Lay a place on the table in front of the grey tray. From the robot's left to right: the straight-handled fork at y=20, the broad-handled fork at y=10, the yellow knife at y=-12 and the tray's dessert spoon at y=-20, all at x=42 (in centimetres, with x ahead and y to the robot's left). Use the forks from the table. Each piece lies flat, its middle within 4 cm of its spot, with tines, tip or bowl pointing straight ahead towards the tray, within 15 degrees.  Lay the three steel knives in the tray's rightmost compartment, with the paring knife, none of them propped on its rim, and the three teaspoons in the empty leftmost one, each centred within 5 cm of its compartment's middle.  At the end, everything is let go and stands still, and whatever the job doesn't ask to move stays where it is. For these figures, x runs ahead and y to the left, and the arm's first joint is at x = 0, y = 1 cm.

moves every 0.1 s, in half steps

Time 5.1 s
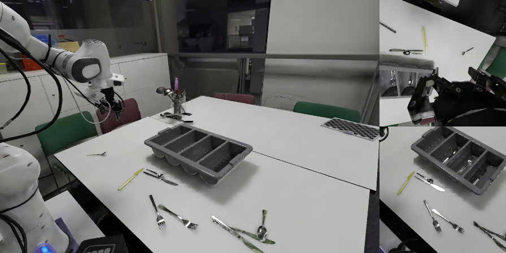C525 R404587467488597523413479545088e371486346

R484516511501510498460
R468530521501518496460
R453546533502528492460
R445556541501532490460
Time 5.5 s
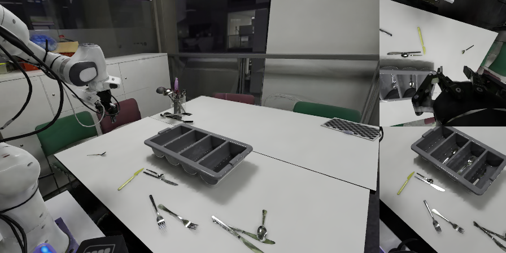C525 R399591469492597524417480552060e370486348

R444560543501534490469
R446560543501536490479
R452558545501536490490
R454558544501538490500
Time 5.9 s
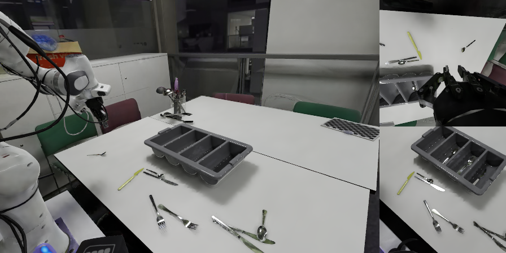C525 R389600475501597524426484566034e370486355

R458558545501538490500
R457558549501538492500
R455556555501538492500
R451554560502538494500
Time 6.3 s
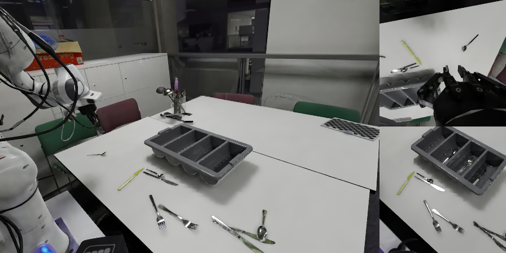C525 R381609479512597522439489578035e372487364

R450554564502538494500
R447556565501538496500
R448556563499540497500
R449558561497540497500
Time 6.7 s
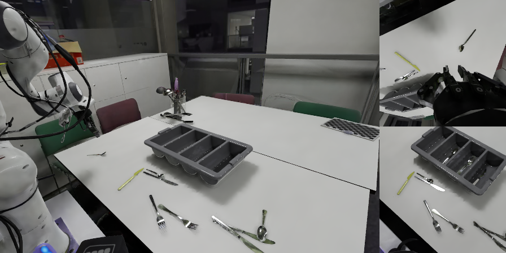C525 R373617486519596521453490588035e378490376

R444558562496540494500
R444558562494540494500
R444560562494540492500
R446560562494540492500
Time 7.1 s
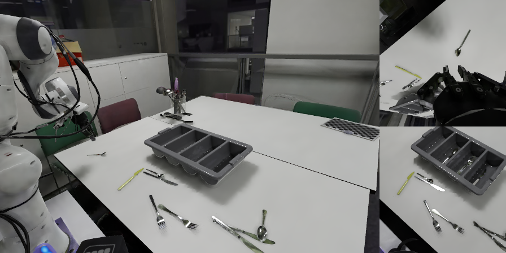C525 R363625491525596514471493595035e381497390

R448562563494538492500
R449562561494538492500
R467546550496528492500
R472542548496526492500
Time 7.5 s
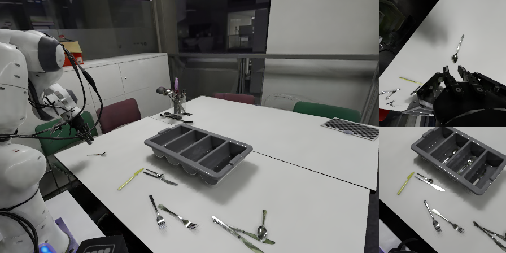C525 R355633497529595507486497599035e379505403

R478536543496524492500
R478530541496524492500
R480524536498518493500
R482522530497516495500
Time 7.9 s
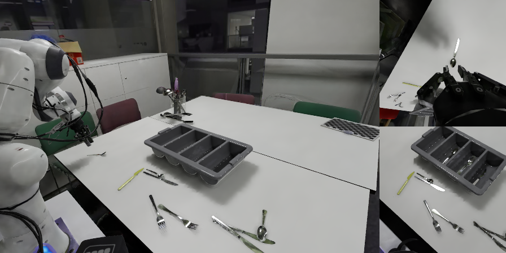C525 R351638501531595503496498600035e377512409

R487518527497514495500
R490516524497514495500
R491514522497514495500
R491512520497512495500
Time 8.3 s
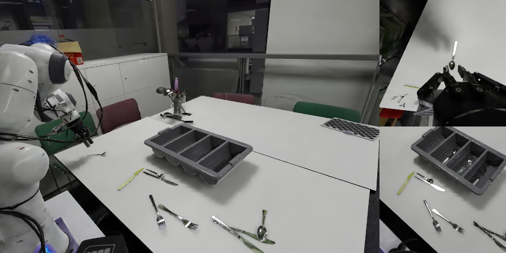C525 R349640503533595501501499600035e375516413

R490512518497512497500
R490512518497512497500
R491508514497510497500
R494504511497508497500
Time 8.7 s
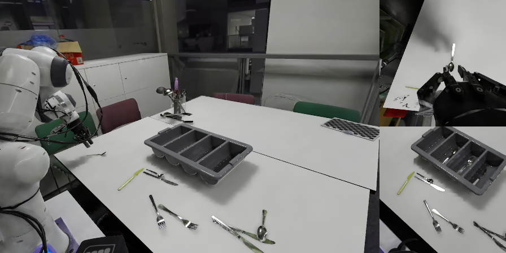C525 R347642505533594499505499600035e374518415

R498502508498506499500
R501500504
R503498503
R501498503
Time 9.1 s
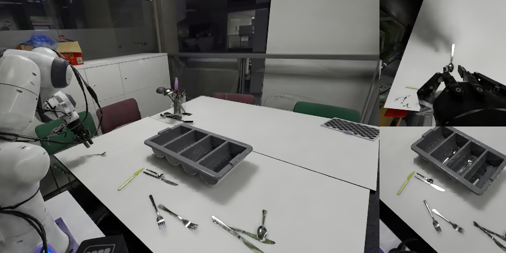C525 R347642505533594499506499600035e374519415

hold
hold
hold
hold
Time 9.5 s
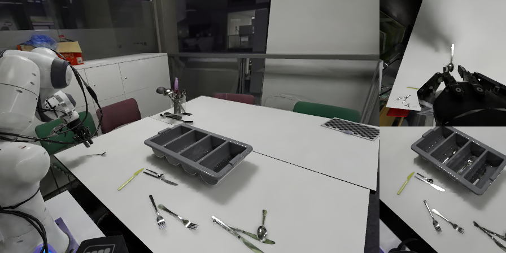C525 R347642505534594498507500600035e373520416

hold
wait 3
R501524504
R501550509
R501548511
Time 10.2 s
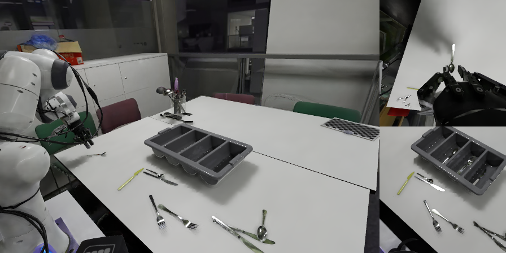C525 R348645505534594496507501600035e373521417

R498558514
R496556518504500501500
R496554520
R496544520506498500500
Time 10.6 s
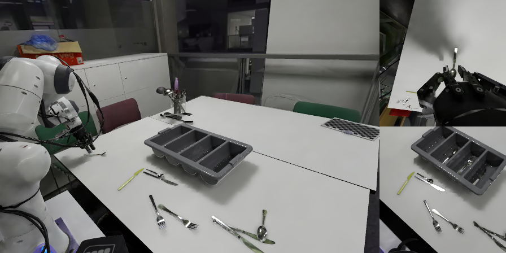C525 R348653505534594494509503600035e372526420

R496538520506498500500
R496532520506498500500
R496528518506496500500
R496526518508496501500
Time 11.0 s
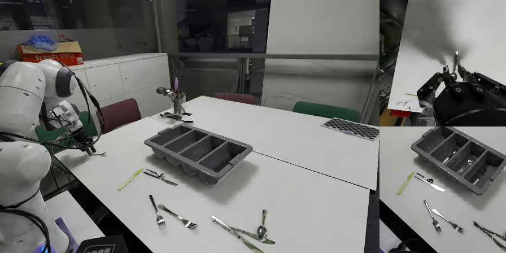C525 R347657505535594494509503600035e371529421

R497524516508496501500
R499524516508496502500
R499524515506496502500
R499520515506496502500
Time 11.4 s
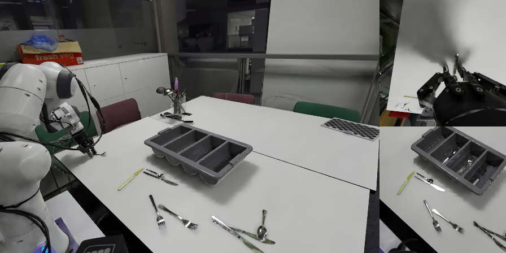C525 R347660505534594494509503600035e371531422

R497514516506496500500
R498512514506496500500
R498512514506496500500
R498512512506496502500
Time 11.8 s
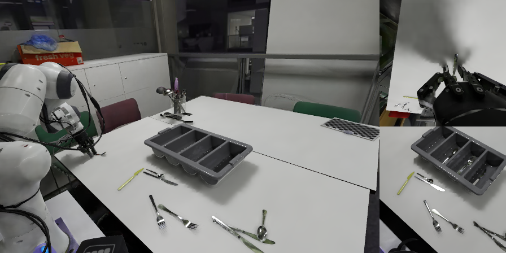C525 R347660506535594495509502600035e370531422

R498512512506496502500
R499512510506498502500
R498512506
R499512502
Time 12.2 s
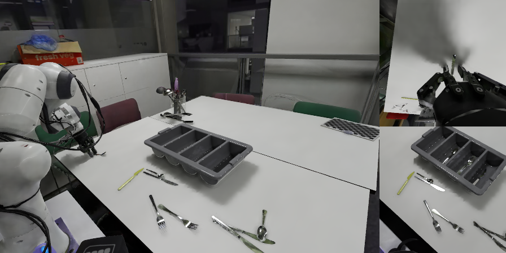C525 R347660507535594497508500600035e370531422

R500510500
R501510498
R501510496
R501510496
R501510496
R501510496
R501510496
R501510496
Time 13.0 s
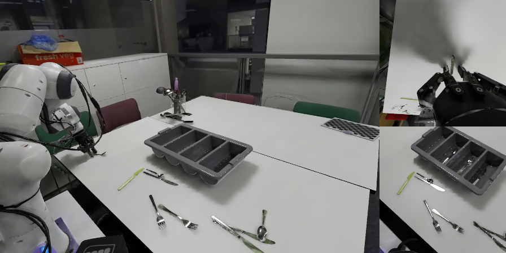C525 R347660508535594498508500600035e370531422

R501506496499500502466
R501502496499500502466
R500502494497500501468
R501500490497500501479
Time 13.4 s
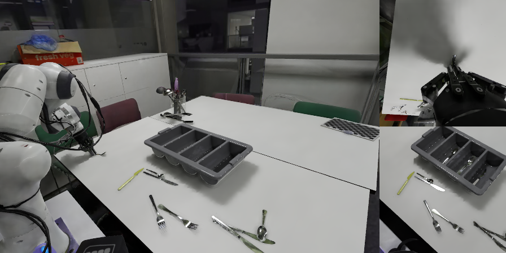C525 R347660508534594498508499600010e370531422

R502498488497500501489
R502492486497500501493
R508458488497500501493
R514424488497498501493
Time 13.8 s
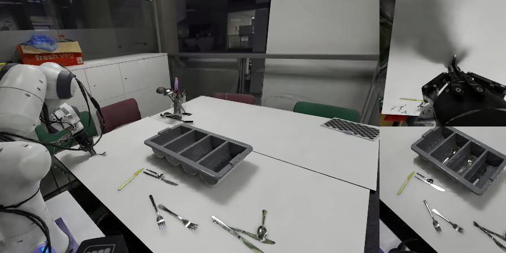C525 R347660509534594499508499600008e371530422

R542404486497492503493
R568386484496486505493
R588394476495482509493
R594408470495480509493
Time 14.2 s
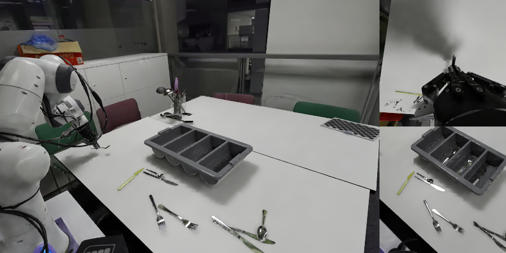C525 R356650512533595501503498600008e375524419

R594422463494478511493
R590432462494476511493
R586434463494476511493
R585434465495476509493
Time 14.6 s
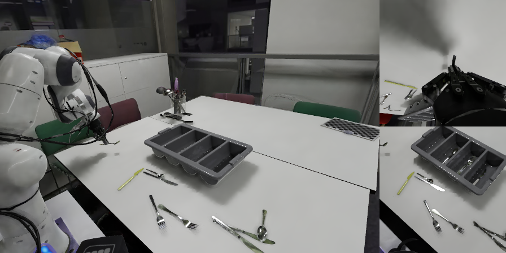C525 R371644512528596504493498600008e383517414

R583432464493476508493
R581432465493476508493
R580434467495476509493
R582434468495476509493
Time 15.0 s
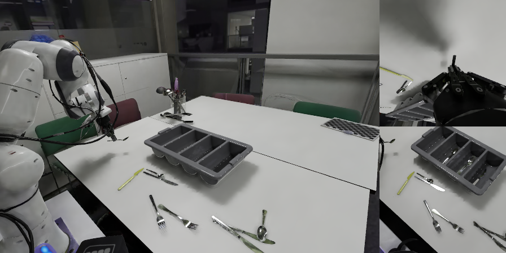C525 R385639511524597506482498598008e390513409

R582436468495476509493
R582436468495476509493
R579436469493476508493
R577438470493476508493
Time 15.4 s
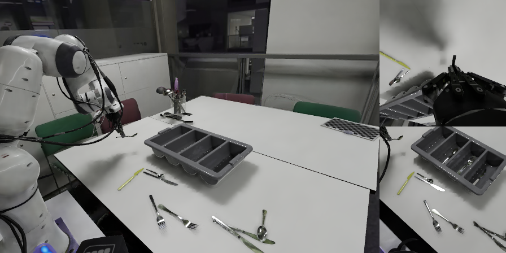C525 R399633511519598507473499596008e396510404

R576438472493476508493
R576438472495476509493
R576438474495476509493
R577438477496476507493
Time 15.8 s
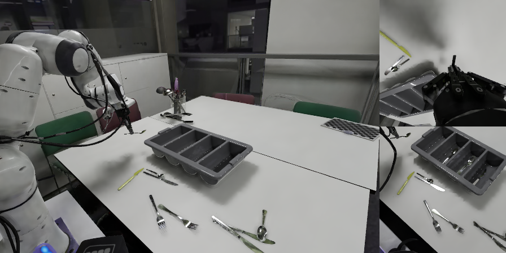C525 R413628510515599507463499593008e401508400

R576438481496476507493
R575438484493476508493
R575440484493476508493
R576442485491476510493
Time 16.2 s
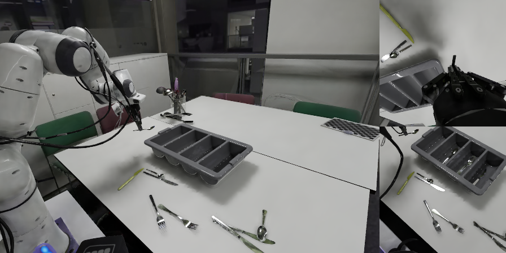C525 R427623509512599508454498589008e405507397

R577448483489474509493
R576454487488474511493
R575464489488474511493
R574472493489474513493
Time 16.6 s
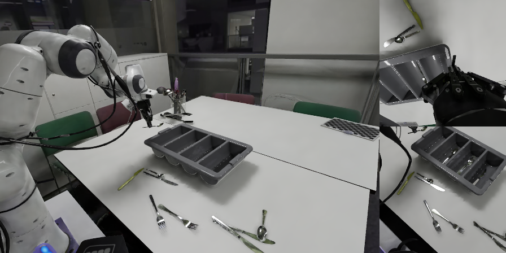C525 R442619508509599507445500583008e410509396

R575480495489474513493
R575484497489474513493
R547484498492480512493
R540486500492482512493
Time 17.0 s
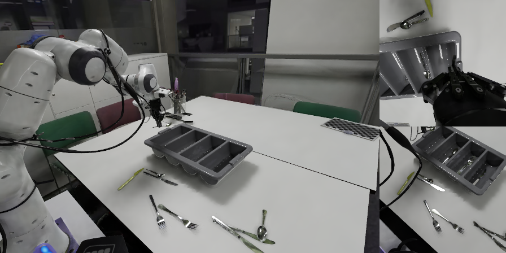C525 R455620507506600505437500578008e416513397

R532488500492484512493
R532486498492484510493
R522484497492486510493
R518484495493488508493
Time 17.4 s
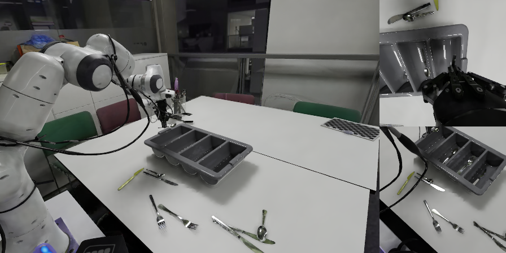C525 R461621508504600503433501574008e419518399

R514482496493488508493
R512480495493490508493
R513480494493490508493
R511480493496490507493
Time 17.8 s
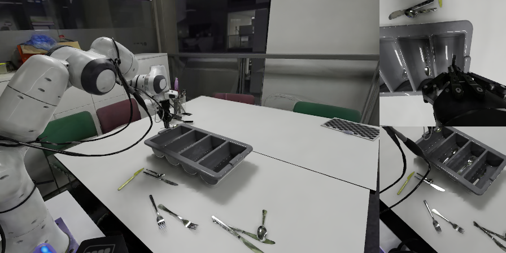C525 R464622508503600502431501573008e421520400

R511480493496490507493
R509480492496490507493
R505478491494492506493
R501476492494492506493
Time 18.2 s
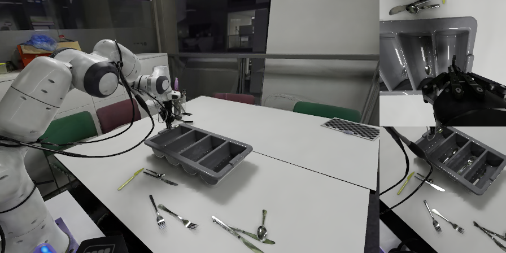C525 R467623508502600502430500571008e422522400

R494474492494494506493
R492472491496494507493
R490472492496494505493
R488472492496494505493
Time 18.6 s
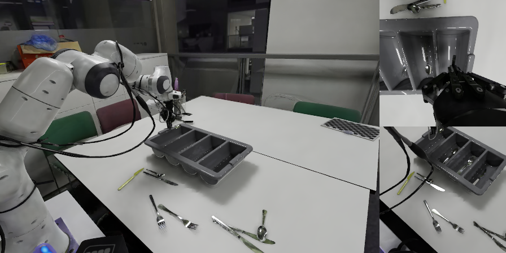C525 R468623508502600501429500570008e422523401

R488474492496496505493
R488480492
R492486493
R494492492
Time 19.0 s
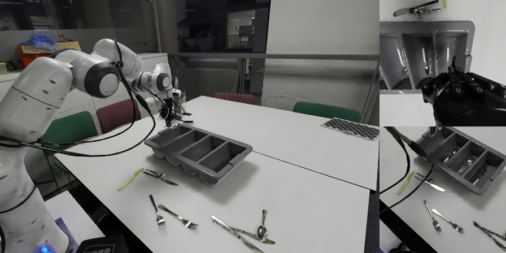C525 R466620508500600500428500569008e422523401

R498496493
R498500493
R500502494
R499502496
R499502496
R499502496
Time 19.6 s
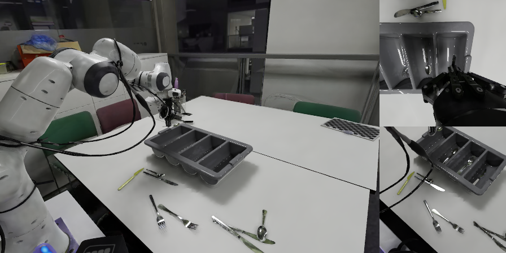C525 R466620508499600500428500569008e422522400

R499502496
hold
hold
hold
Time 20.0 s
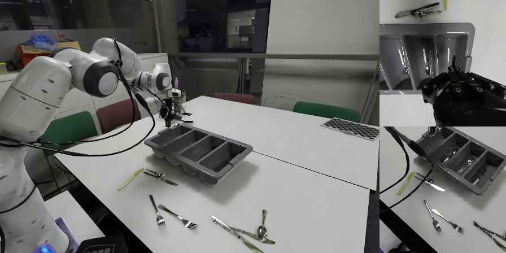C525 R466620507499600499428500569008e422522400

hold
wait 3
R498526506
R498552508
R498578508
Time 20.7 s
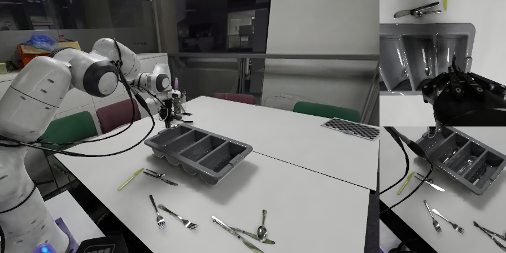C525 R465623507499600500427500569008e422522400

R501596509
R503604509
R505602512
R506578515
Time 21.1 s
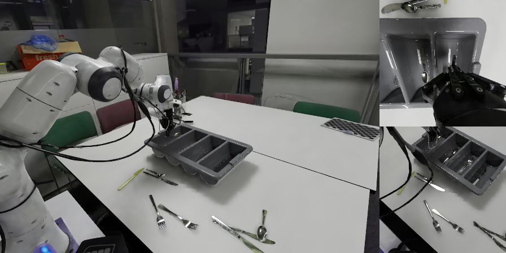C525 R465636506497600500428498569008e424526402

R506564515
R508554515500502494493
R510550516498502493493
R510546516498500493493
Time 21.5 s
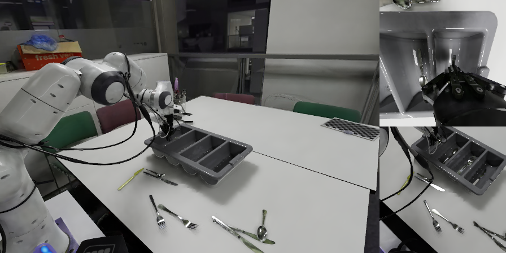C525 R465643506497600500428498569008e425530403

R508542515498500493493
R509538518500502494493
R511534518500502494493
R511534516500502494493
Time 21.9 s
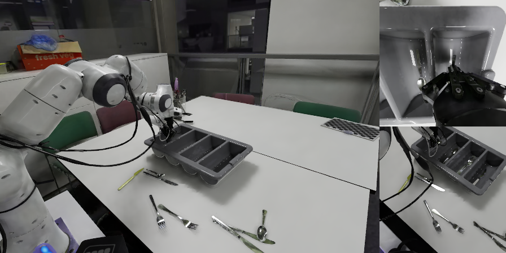C525 R464646506497600500428498569008e425531404

R511534516500502494493
R511534516498500493493
R509528518498500493493
R509522518498500493493
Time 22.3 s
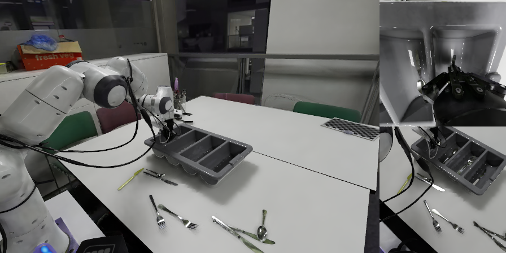C525 R464649505497600500428498569008e426532405

R510516520500502494493
R513514519500502494493
R513514519500502494493
R511514518500502494493
